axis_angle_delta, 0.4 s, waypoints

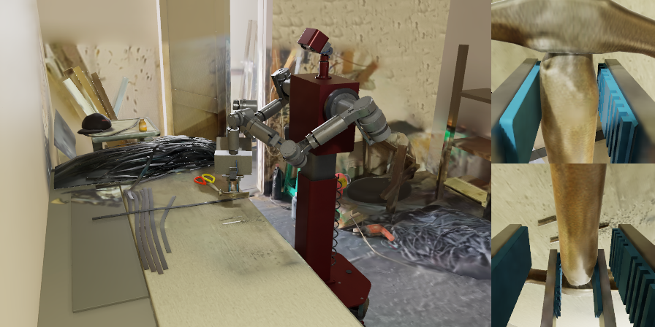R 401 18 142, 17 38 -91, -92 38 -1, 40. L 419 74 110, -3 -9 -100, 93 -37 1, 25. Camera 952 1677 842, -32 -88 -34, -94 34 0

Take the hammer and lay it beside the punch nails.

right position: -0.1 0.0 2.5; rotation: -0.71 0.71 0.01 0.4; gripper: 3.8
left position: 0.0 0.0 1.3; rotation: -0.58 -0.23 0.78 0.3; gripper: 0.0
